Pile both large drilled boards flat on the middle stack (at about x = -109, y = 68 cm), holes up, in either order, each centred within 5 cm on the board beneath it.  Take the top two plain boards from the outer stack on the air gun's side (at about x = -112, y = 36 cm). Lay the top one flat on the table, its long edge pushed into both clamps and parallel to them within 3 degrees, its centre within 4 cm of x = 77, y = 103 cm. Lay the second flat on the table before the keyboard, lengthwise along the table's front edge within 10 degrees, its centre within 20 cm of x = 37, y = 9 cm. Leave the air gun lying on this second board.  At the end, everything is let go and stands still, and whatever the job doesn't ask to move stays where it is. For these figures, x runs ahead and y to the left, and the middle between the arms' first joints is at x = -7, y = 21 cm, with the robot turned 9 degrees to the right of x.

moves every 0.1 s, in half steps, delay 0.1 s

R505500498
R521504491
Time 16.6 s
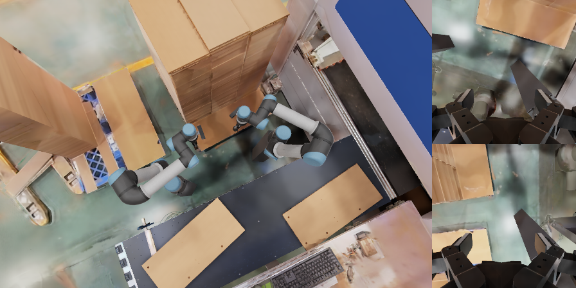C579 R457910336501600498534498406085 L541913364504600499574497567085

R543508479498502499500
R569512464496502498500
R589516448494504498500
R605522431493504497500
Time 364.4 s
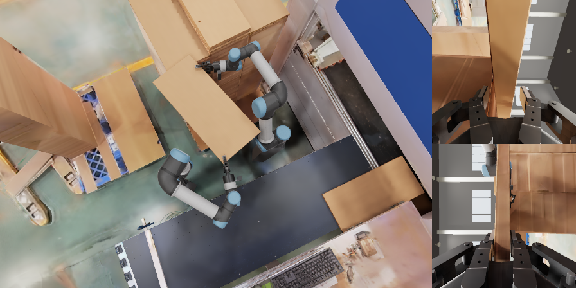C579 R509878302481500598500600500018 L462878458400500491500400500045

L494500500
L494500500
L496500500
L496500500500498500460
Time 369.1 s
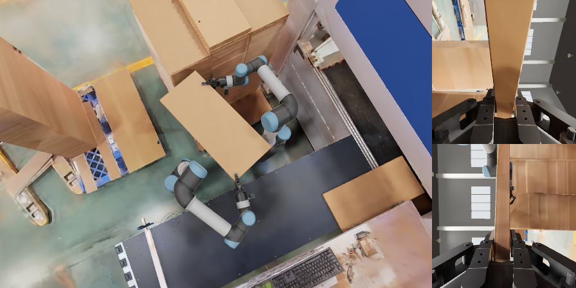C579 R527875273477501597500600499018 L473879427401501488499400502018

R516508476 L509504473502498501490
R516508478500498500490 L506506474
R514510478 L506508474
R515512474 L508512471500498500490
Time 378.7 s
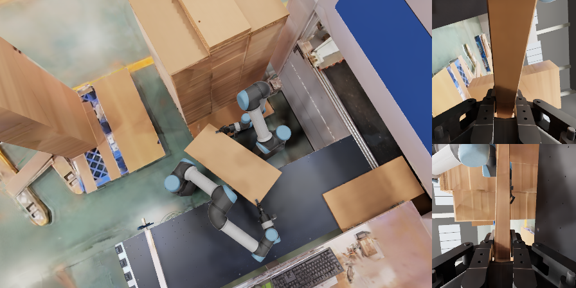C579 R569950232465526590510597476018 L496993372404503472490404524017

R512516498 L510526491
R512516498 L510526491
R513516499498500499490 L512526492498500499490
R515518500 L515530491
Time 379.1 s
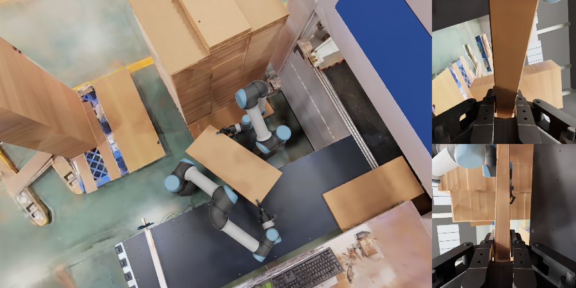C579 R571953231465527590511596475018 L498998370404504472489404525017

R515518500496500498490 L515530491496500498490
R516520498 L513530490
R514518497 L513532490
R513518499498500499490 L513530490498498499490
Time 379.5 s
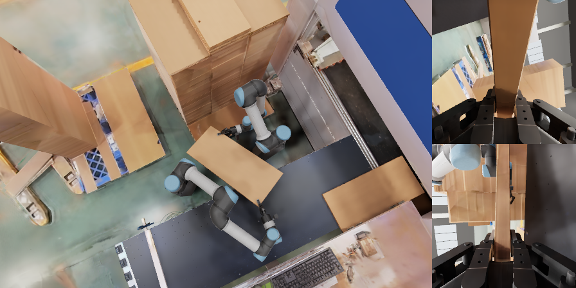C579 R573956231465529589512596474018 L500999369404504472489404527017

R511514500 L512526492
R513514501 L511522494
R511514500498500499490 L511522494498500499490
R511514500 L511520494
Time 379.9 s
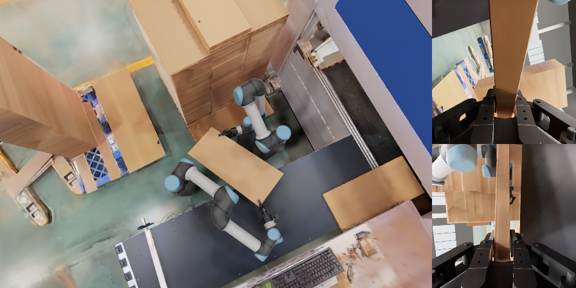C579 R575958230465530589512596473018 L502999368404504472488405527017

R508512501 L509518495
R508510501 L509516495
R508510501 L507516494
R508510501498500499490 L507514494498500499490
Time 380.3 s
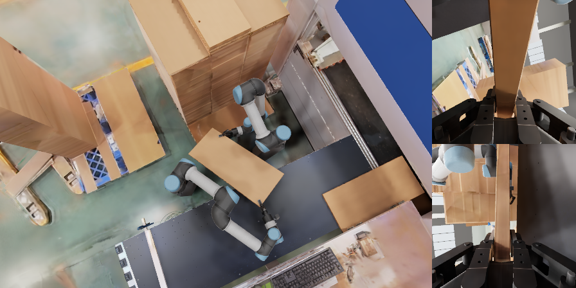C579 R576960230465530589512595472018 L503999367404504472488405528017

R508508501 L507514494
R506506500 L506512496
R506504500 L507512494
R506506502 L506510496
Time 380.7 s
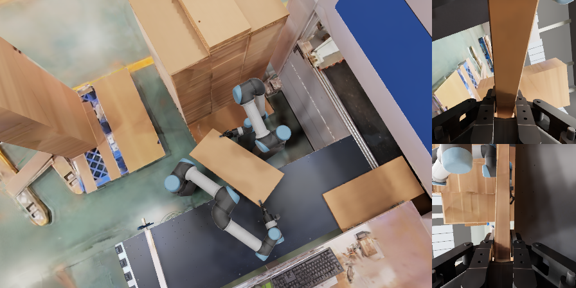C579 R577962230465531588513595472018 L504999367404504472488405529017

R506506502 L506508496
R504506502 L505508498
R504504502 L504506495
R504504502 L504508495
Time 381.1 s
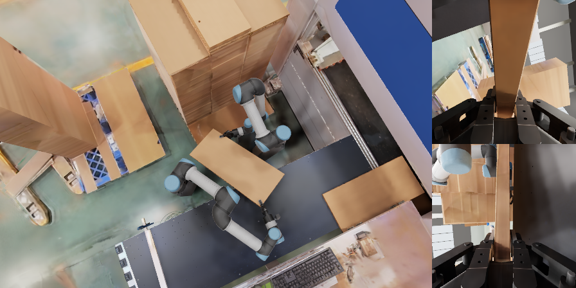C579 R578963230465531588513595472018 L505999367404504472488405529017

R506504502498500499490 L503506497498498499490
R504504502 L504506495
R504504502 L503506497
R504502502 L504506495
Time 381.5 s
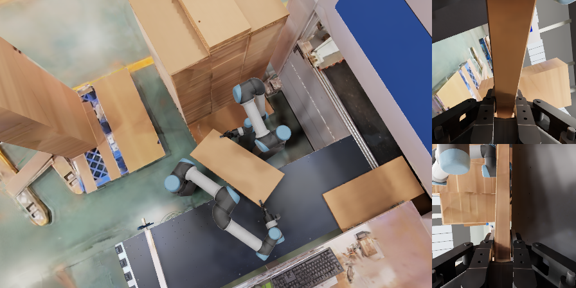C579 R578963230465532588513595471018 L505999366404504472487405530017

R504502502 L504506495
R504502500 L504504495
R504502500 L504506495
R504504502 L506506496
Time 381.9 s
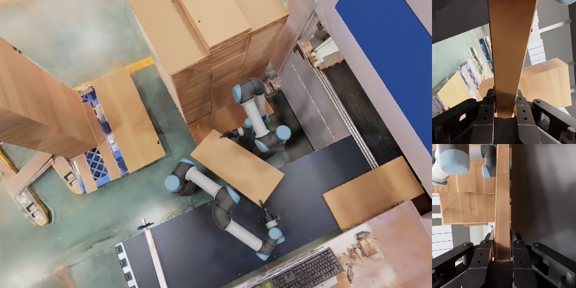C579 R579964230465532588513595471018 L506999366404504471487405530017

R504504502 L505506498
R504504502 L503504497
L502502496
L502502496
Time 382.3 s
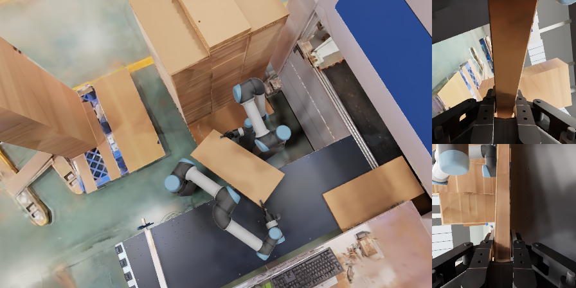C579 R579964230465532588513595471018 L506999366404504471487405530017

hold
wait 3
R500500500500500500527
R500500500500500500527
R499500502500500500527
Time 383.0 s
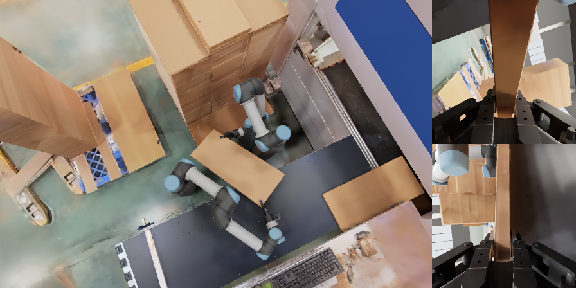C579 R579964230465532588513595471022 L506999366404504471487405530017

R500500500500500500518
R500500500498500499507
hold
hold
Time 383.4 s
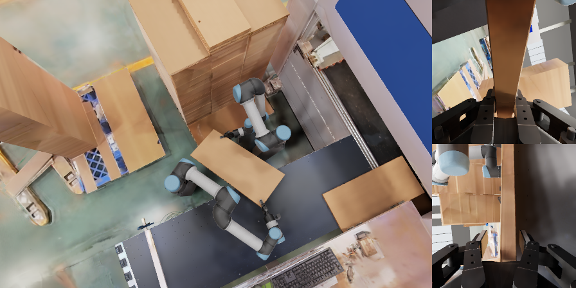C579 R580964230465532588513595470045 L506999366404504471487405529017

hold
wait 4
R491498490
R484494482
R478492475
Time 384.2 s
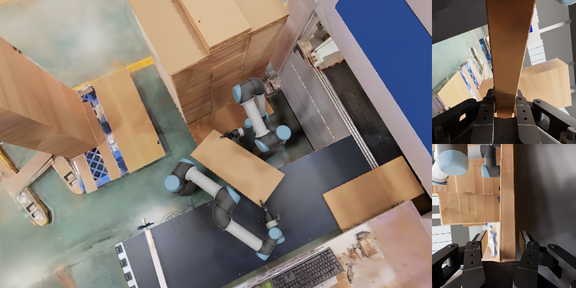C579 R579964229465533588513595470045 L506999366404504471487405529017

R478492475
R479492474
R479492474
R484494480
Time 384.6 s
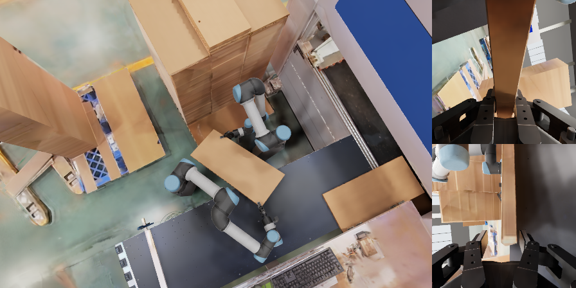C579 R575963225465533588513595470045 L506999366404504471487405529017

R483490484
R482484486
R476478484
R478480484
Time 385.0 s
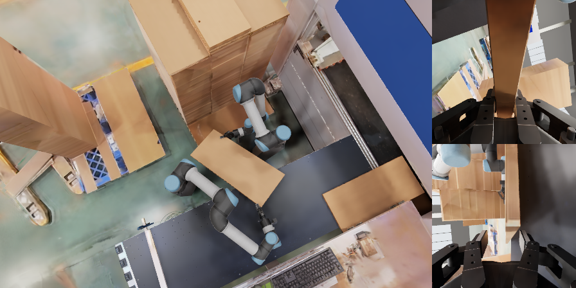C579 R572961222465533588513595470045 L506999366404504471487405529017

R478480484
R478480484
R483484489
R485482494 L502498496
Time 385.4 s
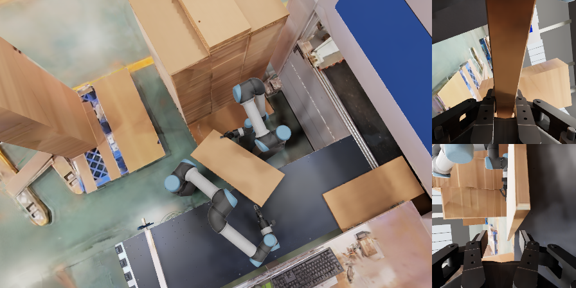C579 R568957219465533588513594470045 L506999366404504471487405529017

R486476498 L500496496
R483470499 L500494494
R483470499 L500494494
R484470498 L501494492
